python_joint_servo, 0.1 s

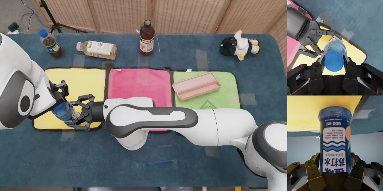R joints -31 94 71 -125 -1 183 34, 421 275 99, -5 97 -24, -100 -5 3, 59. L joints 9 -15 -5 -148 -2 132 102, 421 282 210, 0 -1 -100, -63 78 0, 37. Camera 235 -11 836, 36 2 -93, 7 -100 1
right.servo_j([-0.544, 1.636, 1.235, -2.180, -0.011, 3.194, 0.592])
right.gripper.move(0.059)
left.servo_j([0.164, -0.268, -0.091, -2.578, -0.036, 2.306, 1.781])
left.gripper.move(0.037)

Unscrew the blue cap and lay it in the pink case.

right.servo_j([-0.543, 1.607, 1.231, -2.168, -0.006, 3.202, 0.586])
right.gripper.move(0.020)
left.servo_j([0.167, -0.272, -0.097, -2.576, -0.038, 2.300, 1.741])
left.gripper.move(0.000)
